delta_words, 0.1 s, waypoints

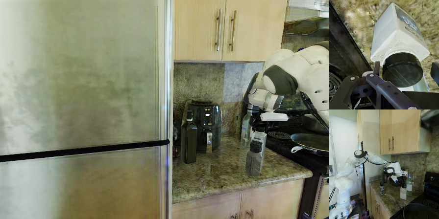R 610 375 1075, 3 94 34, -99 -1 10, 75. Camera 530, 0 22 98, 100 0 0

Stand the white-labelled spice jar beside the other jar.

R right 4 down 6 away 4 tipnear 1 ccw 1 tipright 1 close 42
